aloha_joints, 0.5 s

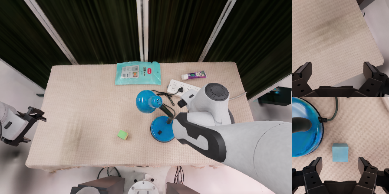R joints 10 2 -1 -154 0 156 -78, 409 -187 91, 0 0 -100, 66 -75 0, 60. L joints 20 -32 19 -161 13 130 95, 271 459 218, 0 0 -100, -93 38 0, 83. Camera 187 -4 840, 40 6 -92, 10 -99 -2
[0.343, -0.552, 0.338, -2.815, 0.225, 2.273, 1.656, 0.97, 0.166, 0.035, -0.011, -2.687, -0.003, 2.724, -1.353, 0.71]

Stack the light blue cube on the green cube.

[0.343, -0.552, 0.338, -2.815, 0.225, 2.273, 1.656, 0.98, 0.163, 0.173, -0.007, -2.684, 0.003, 2.853, -1.354, 0.70]
